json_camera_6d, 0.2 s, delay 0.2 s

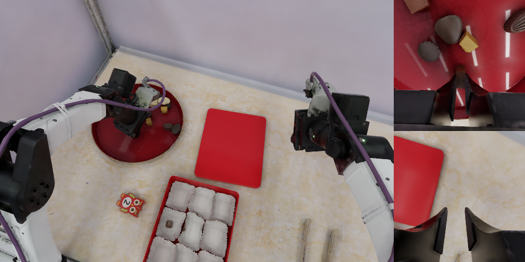R 279 16 682, -5 -22 97, 100 -7 3, 32. L -201 3 821, 19 21 96, 81 51 -27, 13. Camera 750, 0 -46 -89
{"right": {"position": [0.279, 0.016, 0.682], "rotation": [-0.062, -0.973, -0.224, 0.997, -0.072, 0.034], "gripper": 0.032}, "left": {"position": [-0.201, 0.003, 0.821], "rotation": [0.546, -0.835, 0.068, 0.815, 0.510, -0.274], "gripper": 0.013}}

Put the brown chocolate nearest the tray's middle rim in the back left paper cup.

{"right": {"position": [0.279, 0.016, 0.682], "rotation": [-0.063, -0.972, -0.224, 0.997, -0.073, 0.034], "gripper": 0.032}, "left": {"position": [-0.196, -0.013, 0.778], "rotation": [0.534, -0.843, 0.068, 0.825, 0.501, -0.262], "gripper": 0.000}}
